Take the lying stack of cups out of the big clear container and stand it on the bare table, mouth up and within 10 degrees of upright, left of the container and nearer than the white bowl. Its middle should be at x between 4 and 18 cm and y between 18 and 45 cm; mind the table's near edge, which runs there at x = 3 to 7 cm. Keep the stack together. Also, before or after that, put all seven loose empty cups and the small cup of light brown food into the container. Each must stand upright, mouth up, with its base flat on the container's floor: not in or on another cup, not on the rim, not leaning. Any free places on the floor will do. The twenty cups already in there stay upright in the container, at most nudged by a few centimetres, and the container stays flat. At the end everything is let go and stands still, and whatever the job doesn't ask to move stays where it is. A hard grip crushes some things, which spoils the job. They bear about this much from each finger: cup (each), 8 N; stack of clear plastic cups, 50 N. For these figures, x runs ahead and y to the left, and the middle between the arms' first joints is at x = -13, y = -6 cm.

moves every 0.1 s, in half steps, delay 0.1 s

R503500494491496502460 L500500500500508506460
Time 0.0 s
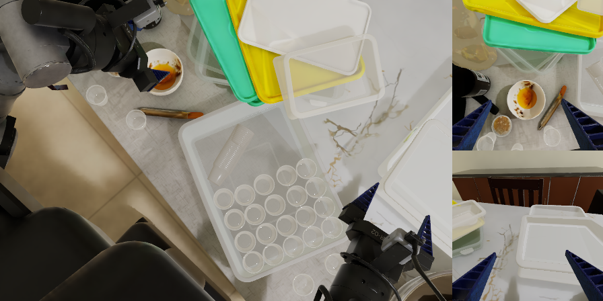C581 R578698259554526580583500444104e506690148 L463701330548583529551500414104e389680284

R507502490483492505460 L500500500500516511460
R513492491483492502465 L500500500498516513464e478454542
R512492492486494502483 L500502500498514510483e470448538
R509494492486494502494 L497504500500512511494
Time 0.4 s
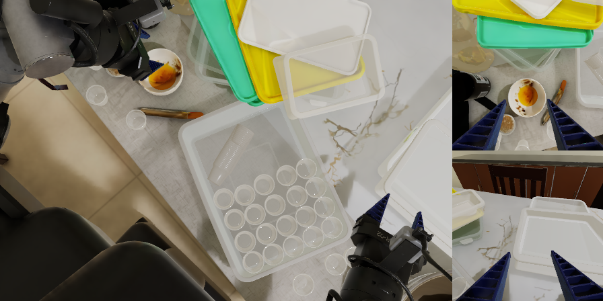C581 R578699257549537579586497448059e515688146 L464700330545586524543503410059e388675290

R507496493487494501500 L497504500498512510500
R507494493489496502500 L500500500498512510500e483456529
R507496493489496502500 L499500501500510508500e478446529
R507494496490496501500 L497502500498510507500
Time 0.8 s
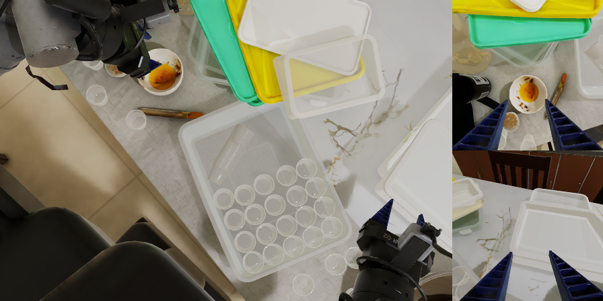C581 R579699255545546577588495452055e523686146 L463701330541589520535505406056e385667295

R507496496493496501500 L497504497498508507500
R506496497496496501500 L500500500500506506500e487460518
R507498496493498501500 L500500500500506506500e482452519
R506500495490498501500 L496502501500506506500
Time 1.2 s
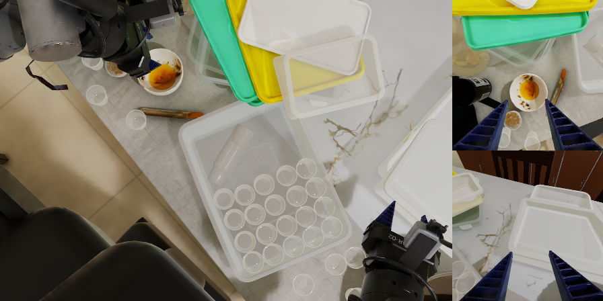C581 R580699254542551575589494455055e529684146 L463701330538591517529506404056e383660299

R507498496490496501500 L500502500498508504500
R507498493491496502500 L501500501500508506500e499468517
R509496495493496501500 L500500500498508507500e498462518
R509498495493496501500 L499500499498508507500
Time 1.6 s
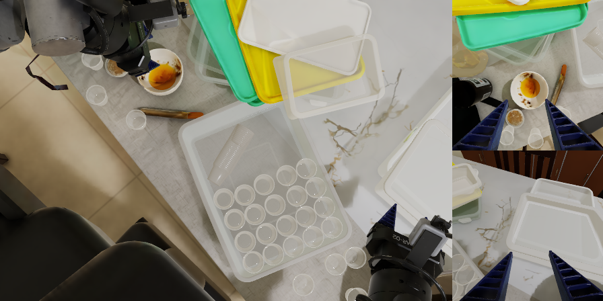C581 R581699253539556573590493458055e534681147 L463701330535592514524506403056e382654302

R507498493490496501500 L500500500500508506500
R507498493490498501500 L499500501500508506500
R504496499 L499500501500504503500e500480508
R503498500 Le497482506
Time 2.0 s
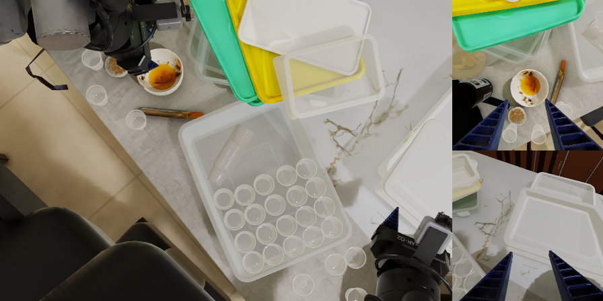C581 R582699252536561570591491460055e538679148 L463701330533594512518507402056e383651304

hold
hold
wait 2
L494506500500502503500e500496500
L483518505498508507500e494492500
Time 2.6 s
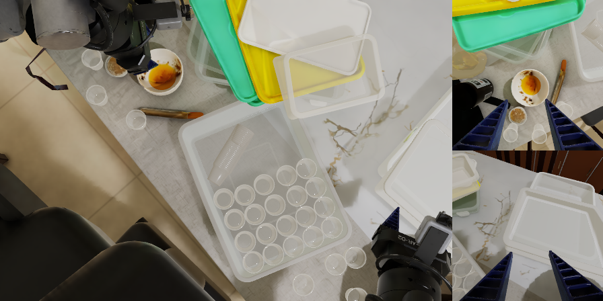C581 R582699252537561570591491460055e539679148 L463701330532594512518507402056e382649305

L464534511498516513500e489484497
L443550517499522517500e482478495
L426560520499526523500e479472492
L411564522498528524500e479468492
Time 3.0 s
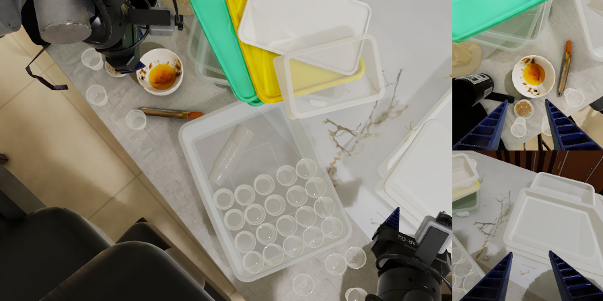C581 R582699252537561570591491460055e539679148 L456707332526596509506507400056e380646304

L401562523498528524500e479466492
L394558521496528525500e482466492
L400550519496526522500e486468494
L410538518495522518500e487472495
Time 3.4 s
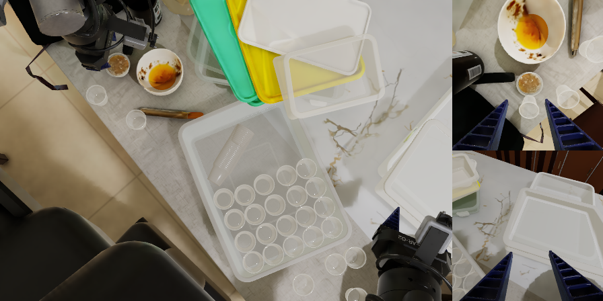C581 R582699252537561570591491460055e539679148 L435721336509600502480504402056e376639303

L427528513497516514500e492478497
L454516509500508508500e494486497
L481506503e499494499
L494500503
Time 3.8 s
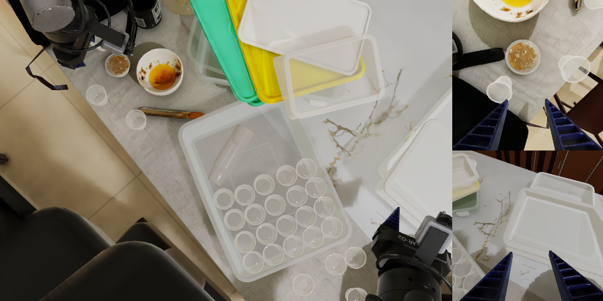C581 R582699252537561570591491460055e539679148 L423726338500600500470500405056e375635302

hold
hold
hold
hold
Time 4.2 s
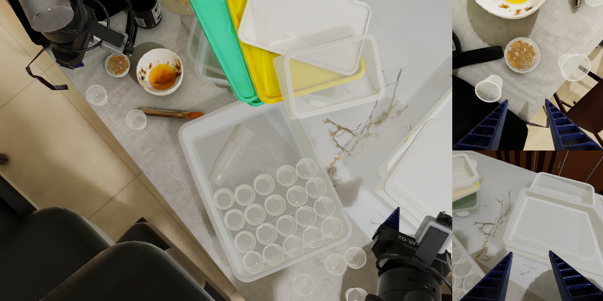C581 R582699252537561570591491460055e539679148 L422726338500600500470500405056e375635302

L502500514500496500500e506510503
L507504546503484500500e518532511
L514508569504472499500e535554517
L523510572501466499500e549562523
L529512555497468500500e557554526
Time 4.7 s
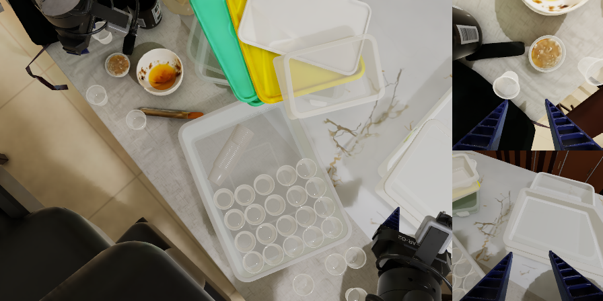C581 R582699252537561570591491460055e539679148 L424727348500600502483502401056e379642304

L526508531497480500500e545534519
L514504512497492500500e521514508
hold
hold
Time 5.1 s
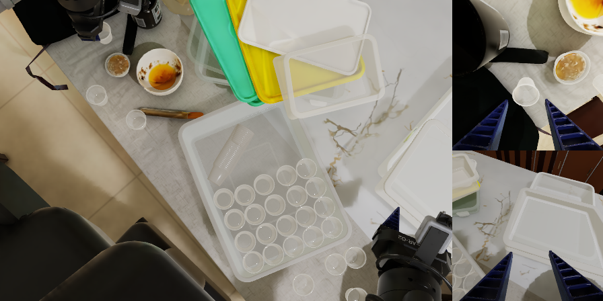C581 R582699252537561570591491460055e539679148 L428728354500600500495500400056e386648307

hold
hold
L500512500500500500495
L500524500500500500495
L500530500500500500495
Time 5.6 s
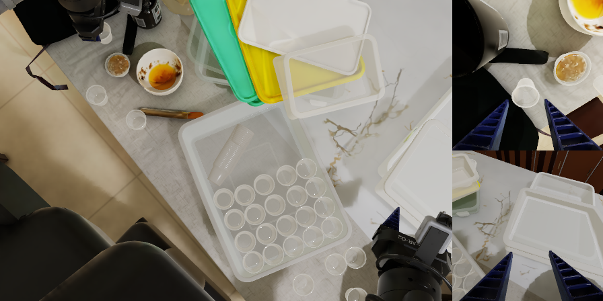C581 R582699252537561570591491460055e539679148 L428730354500600500495500400053e387649307

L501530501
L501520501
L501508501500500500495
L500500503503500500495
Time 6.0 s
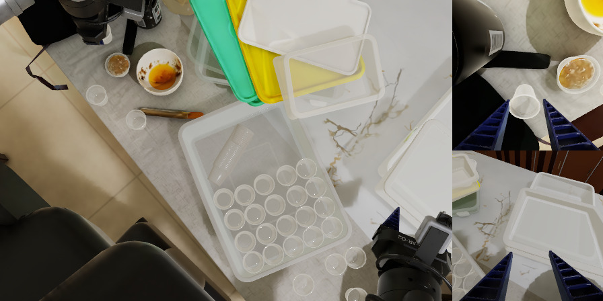C581 R582699252537561570591491460055e539679148 L428734353500600499495499400049e388652307

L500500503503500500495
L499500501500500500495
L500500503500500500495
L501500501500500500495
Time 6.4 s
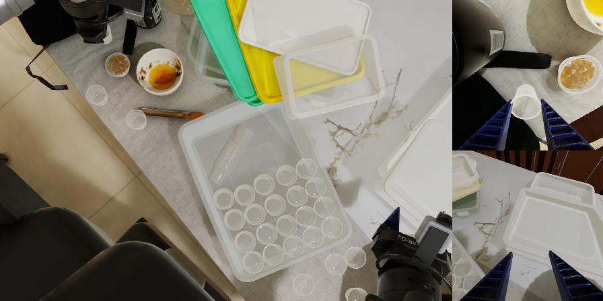C581 R582699252537561570591491460055e539679148 L428735354500600500495500400043e388652307

L500500500500500500495
L500500500500500500495
L500500500500500500495
L500500500500500500495
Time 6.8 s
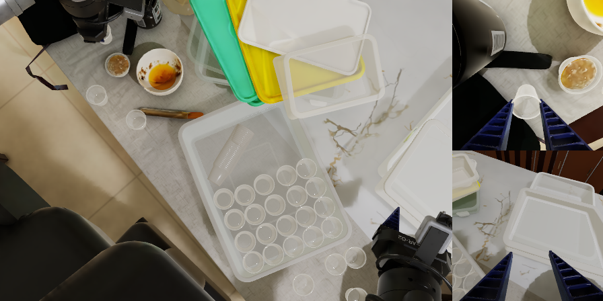C581 R582699252537561570591491460055e539679148 L428735354500600500495500400040e388651307

L500488500500500500508
L500476500
L499474501
L499474499
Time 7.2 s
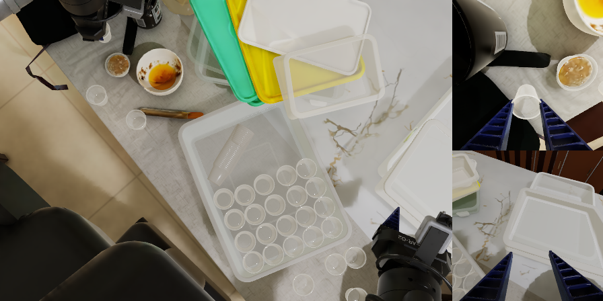C581 R582699252537561570591491460055e539679148 L428732354500600500495500400040e387650307

L499472499
L499470501
L499470501
L500470500
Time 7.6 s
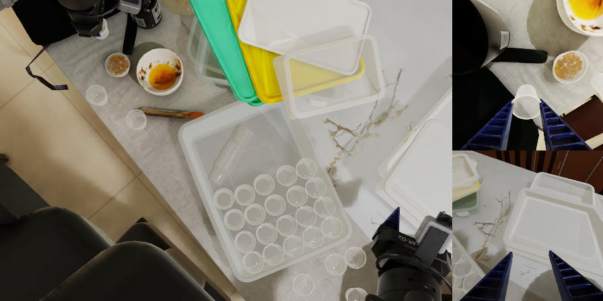C581 R582699252537561570591491460055e539679148 L428726354500600500495500400040e386647308

L500470500
L501470501
L501470501
L507472496
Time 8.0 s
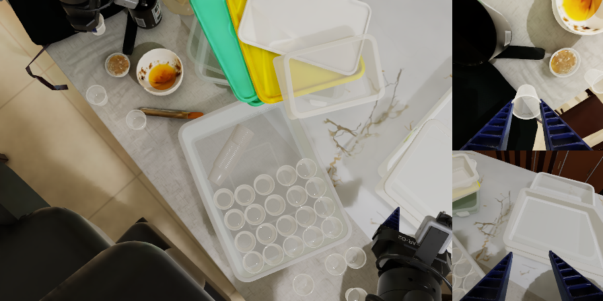C581 R582699252537561570591491460055e539679148 L428720353500600500495500400040e385644308

L513474493e500474506
L516474491e501472507
L514476492
L516478488
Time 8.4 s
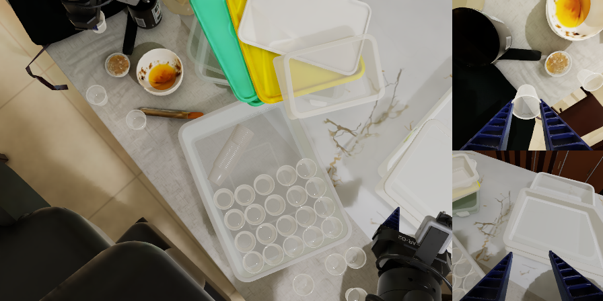C581 R582699252537561570591491460055e539679148 L430715352500600500495500400040e385640309

L516476488
L514480492
L507488499
L503496500e500484503
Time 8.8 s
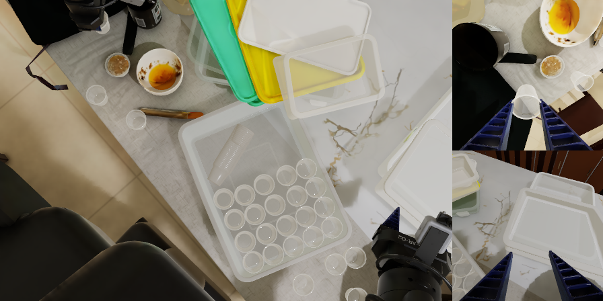C581 R582699252537561570591491460055e539679148 L433712350500600500495500400040e386639310

Le500486503
hold
hold
hold
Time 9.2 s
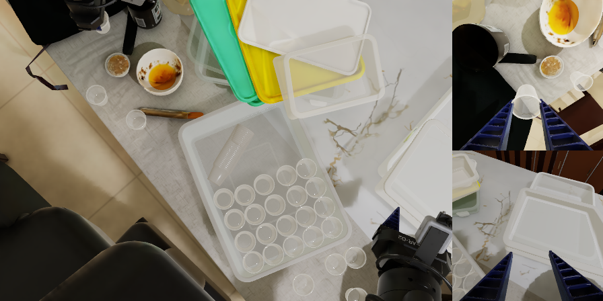C581 R582699252537561570591491460055e539679148 L433711350500600500495500400040e386637310

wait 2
L506500497e501500501
L529502487497504497500e511504506
L561500474496510493500e522510512
L589498458493516490500e535512517
L610494445492522488500e546512520
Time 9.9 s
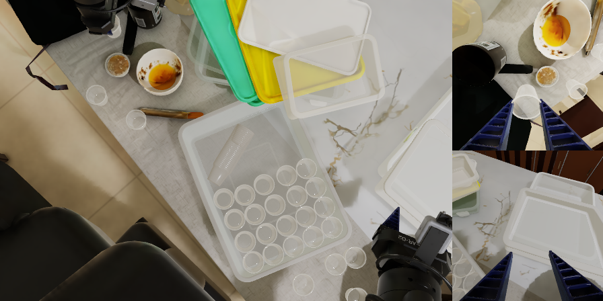C581 R582699252537561570591491460055e539679148 L442711347503600498491498400040e389638312

L622488431492528488500e557510524
L629480419493532490500e570504525
L630472410495536491500e578496526
L621464402497538494500e587486523
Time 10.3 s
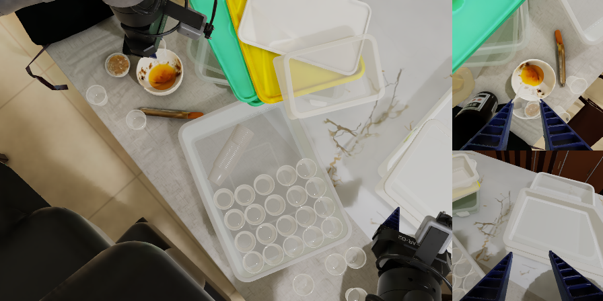C581 R582699252537561570591491460055e539679148 L463709334509599492475495403040e399640316

L606460400500540497500e588478519
L590460400504542499500e589468514
L570462408508538503500e586460508
L552464417511536506500e581456502
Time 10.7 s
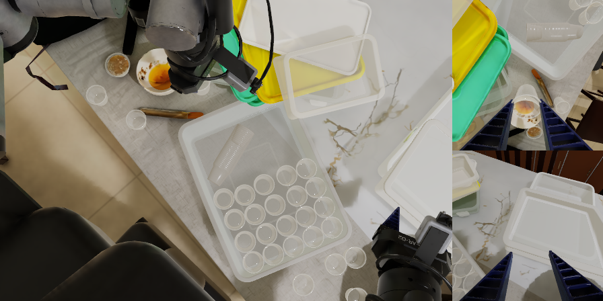C581 R582699252537561570591491460055e539679148 L487701312509599489446495416040e419635320

L534468431512534508500e572454496
L522474444512528508500e561454493
L512480459512522508500e549460491
L507486472510516505500e534470493
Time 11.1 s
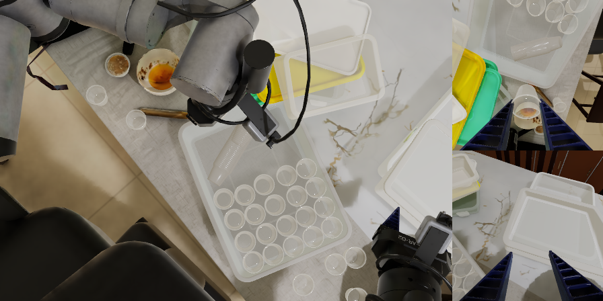C581 R582699252537561570591491460055e539679148 L494695298502600496430499429040e433626319

L502492485506510503500e519482494
L500496494e507492499
hold
hold
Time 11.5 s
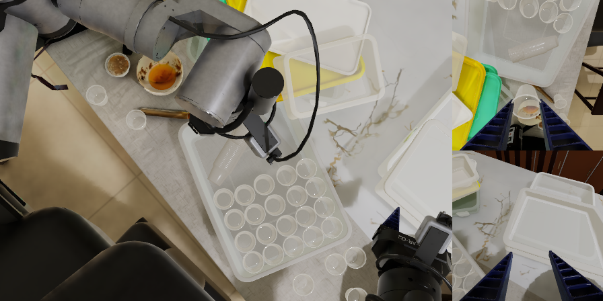C581 R582699252537561570591491460055e539679148 L495693296500600500426500433040e438623318

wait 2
L510506496e509504498
L537522490497508500500e533514491
L571542483496514498500e560528483
L594560476494518497500e582538471
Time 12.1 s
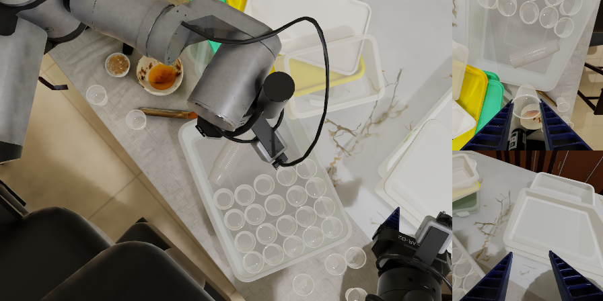C581 R582699252537561570591491460055e539679148 L500697294500600499423499437040e443625316

L605574469496522498500e594544457
L603582467500524500500e596546444
L592584467503524500500e589544437
L575576469506522500500e575538437
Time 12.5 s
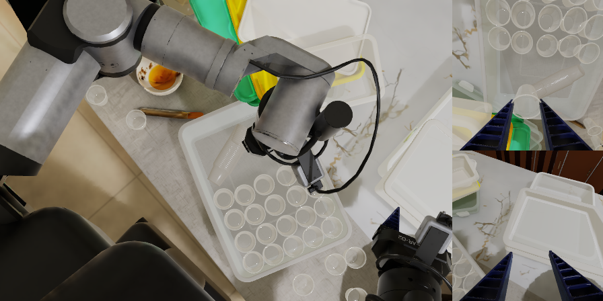C581 R582699252537561570591491460055e539679148 L521712287501600497412499452040e460633308

L555558477507516502500e556530446
L534534487504510502500e534518463
L513514499e512506486
L503504503
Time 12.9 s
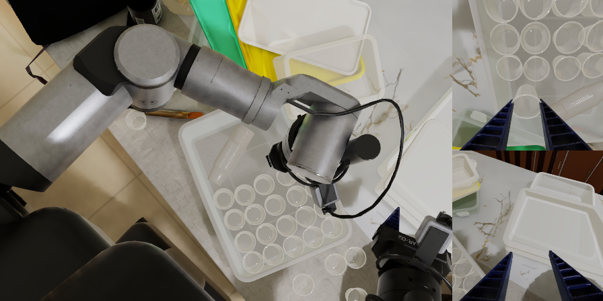C581 R582699252537561570591491460055e539679148 L530722282500600499408499462040e471639298

hold
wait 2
L502500509
L505500514
L504510510
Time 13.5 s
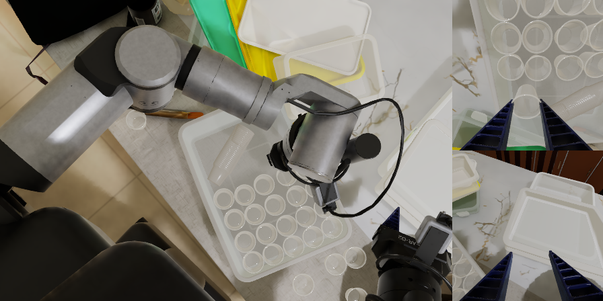C581 R582699252537561570591491460055e539679148 L531722283500600500408500462040e471639298

L503522503
L499532499
L499532501
L499532501
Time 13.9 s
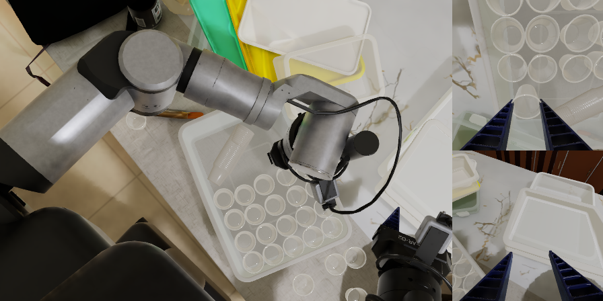C581 R582699252537561570591491460055e539679148 L531726284500600500408500462040e471641297

L499532501
L497526500
L497520500
L500518500
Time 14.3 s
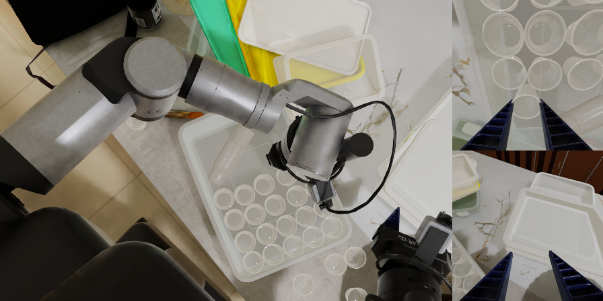C581 R582699252537561570591491460055e539679148 L531732284500600500408500461040e472644296

L500512500500500500514
L500504500500500500508
hold
hold
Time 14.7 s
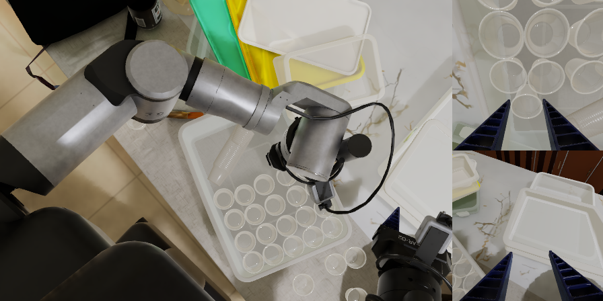C581 R582699252537561570591491460055e539679148 L531733284500600500408500462049e472645296

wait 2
L499488501
L499476501
L500468500
L500470497
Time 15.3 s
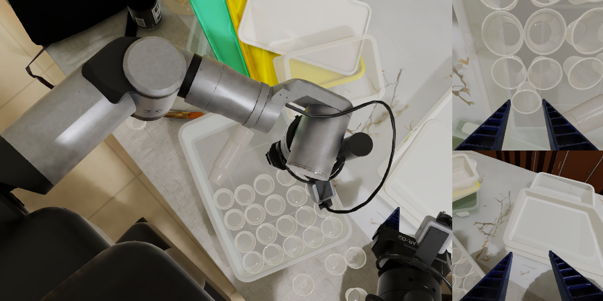C581 R582699252537561570591491460055e539679148 L531731284500600500408500462049e471643296

L501470499
L500468500
L500468500
L491474502500500500507
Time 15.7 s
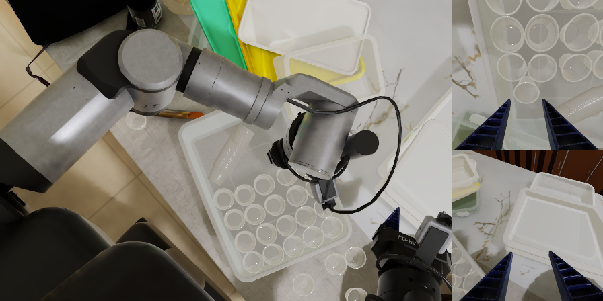C581 R582699252537561570591491460055e539679148 L531725284500600500408500462049e471640298

L481480506500500500507
L476482506500500500505
L476482503
L474482505
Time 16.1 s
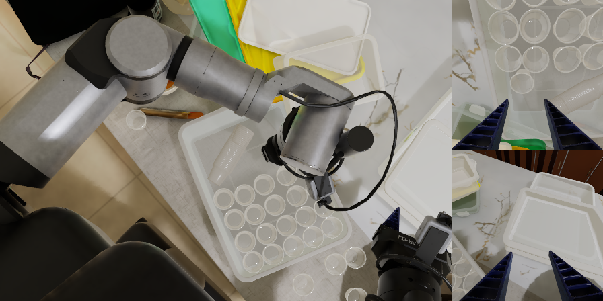C581 R582699252537561570591491460055e539679148 L528721285500600500408500462055e468638301

L476482506
L484490504
L484490504
L477486505
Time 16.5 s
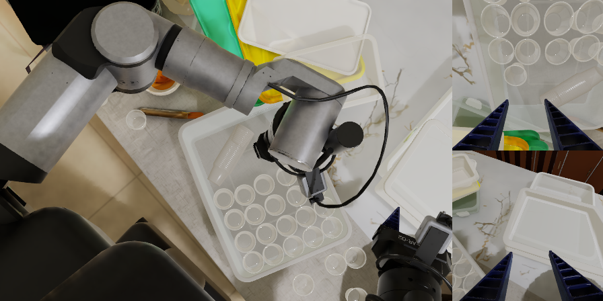C581 R582699252537561570591491460055e539679148 L524718286500600500408500462055e465636304

L476482506
L476482503e482480516
L476482506
L477482508
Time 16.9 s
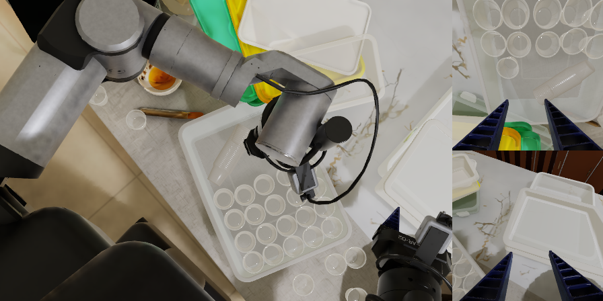C581 R582699252537561570591491460055e539679148 L519714288500600500408500462055e461634308

L484490504
L484488504
L480484505
L477482508
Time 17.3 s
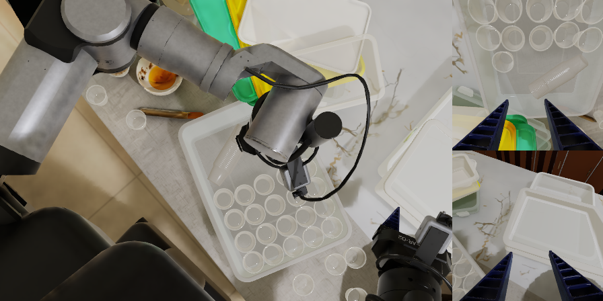C581 R582699252537561570591491460055e539679148 L516712289500600500408500462055e457631310

L476482506
L476480506
L476480506
L484488504
